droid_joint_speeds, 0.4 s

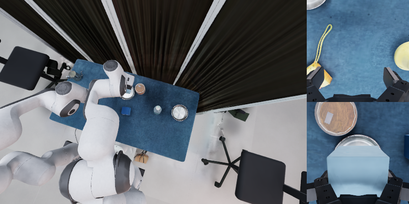R joints 20 28 2 -101 -1 128 61, 602 5 152, -2 1 -100, -99 -13 2, 62. L joints 0 -3 -11 -147 0 145 22, 440 167 154, 1 1 -100, -98 -21 -2, 85. Camera 418 -278 1002, 17 6 -98, 33 -95 0

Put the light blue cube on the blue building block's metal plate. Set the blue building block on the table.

[0.00, 0.22, 0.04, -0.01, -0.05, 0.25, -0.09, 0.74, 0.06, -0.05, 0.08, -0.03, 0.00, -0.02, 0.14, 0.00]
